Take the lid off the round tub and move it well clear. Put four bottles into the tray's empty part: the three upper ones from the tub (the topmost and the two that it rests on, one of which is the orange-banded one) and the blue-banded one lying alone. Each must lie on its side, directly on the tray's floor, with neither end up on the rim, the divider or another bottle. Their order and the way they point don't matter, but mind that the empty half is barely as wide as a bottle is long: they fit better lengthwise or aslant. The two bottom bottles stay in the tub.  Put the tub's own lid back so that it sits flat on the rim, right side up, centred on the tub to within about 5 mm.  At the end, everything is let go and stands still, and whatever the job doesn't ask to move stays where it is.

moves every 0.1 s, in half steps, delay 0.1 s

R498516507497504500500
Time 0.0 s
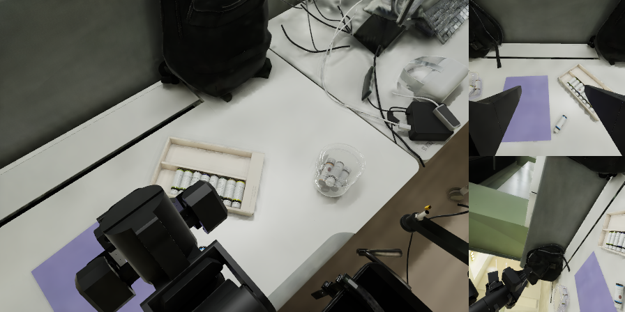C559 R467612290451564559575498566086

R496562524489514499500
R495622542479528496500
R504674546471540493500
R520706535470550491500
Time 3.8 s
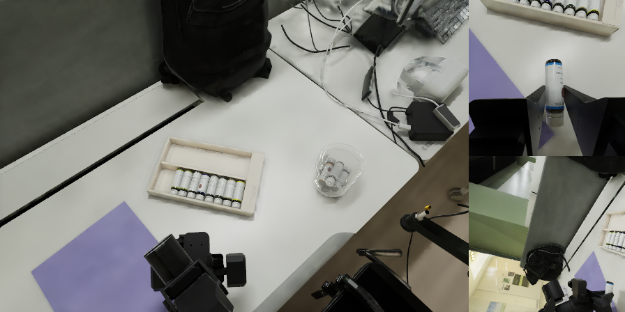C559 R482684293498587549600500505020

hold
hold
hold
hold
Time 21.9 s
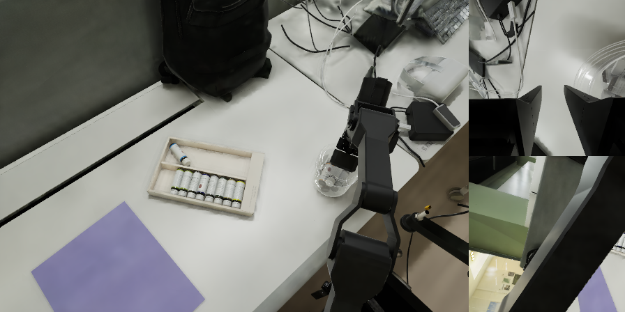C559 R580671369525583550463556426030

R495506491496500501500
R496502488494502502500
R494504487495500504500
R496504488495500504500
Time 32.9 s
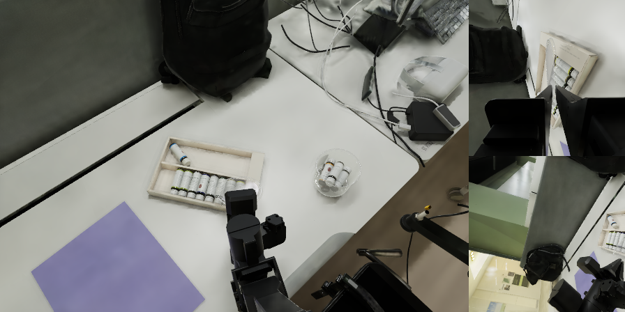C559 R503672321490549587507587451003

R503530503
R501520502
R499518496492500499514
R500522490486500498500
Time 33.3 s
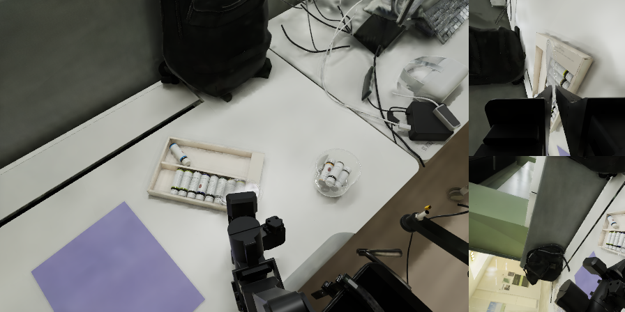C559 R503676322491549587507587452003

R500524490484500500500
R500524490484498500489
R499524493484500500492
R501526494483500498500
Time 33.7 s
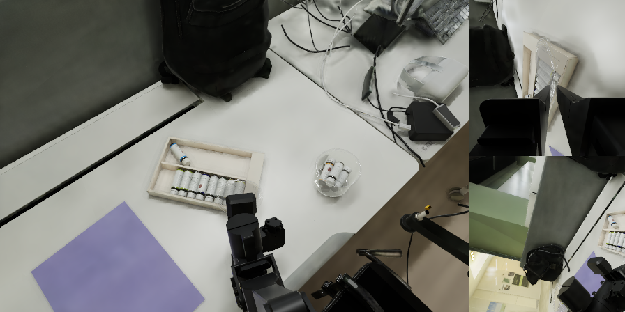C559 R504680320491557581508582443008

R499528496483500498505
R500526497486500498500
R500528497483500498508
R500528500483500498506
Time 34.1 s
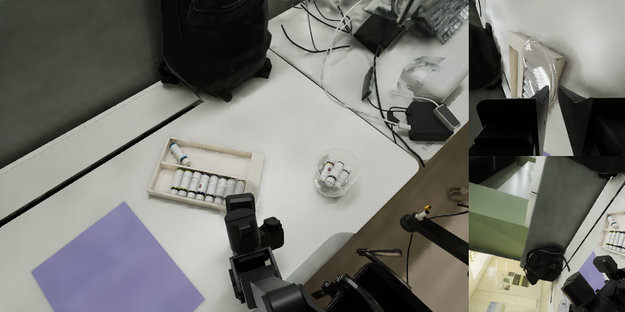C559 R504685319492566575509575435011

R500520500490500500516
R500514500497500500513
R500502487500500500507
R501494476
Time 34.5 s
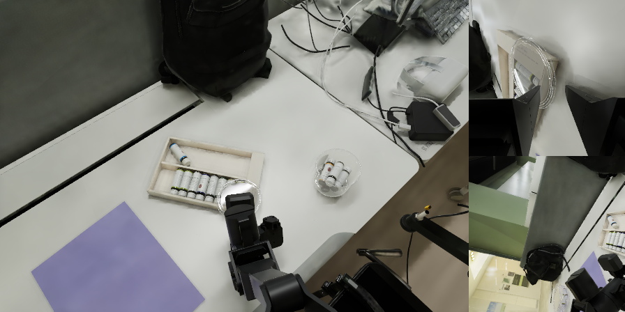C559 R504689319492571570510570430032

R501490473
R502482478
R502476480
R500448487
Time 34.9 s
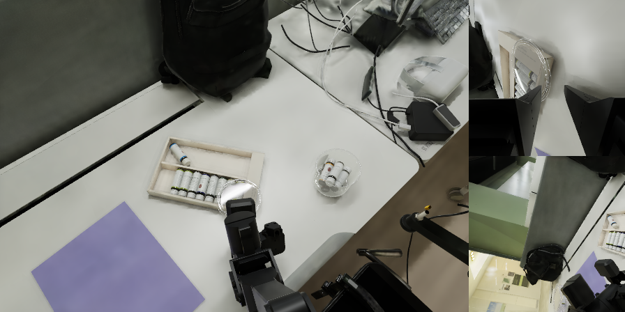C559 R504686315492571570510570430030

R500426490
R501448494
R500484497
hold
